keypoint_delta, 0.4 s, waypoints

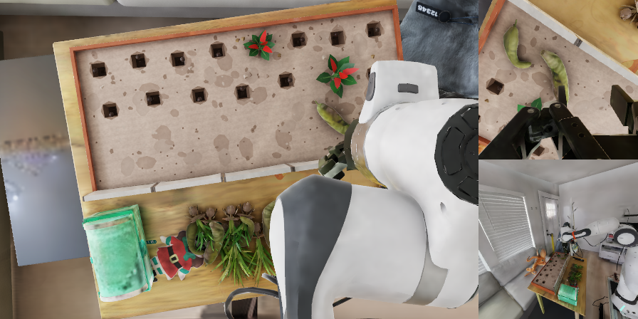R 188 637 -15, 2 100 0, -75 2 -66, 48. Camera 777, 5 100 -6, 100 -5 0

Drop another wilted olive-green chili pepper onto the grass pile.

R507500526496501506496500493
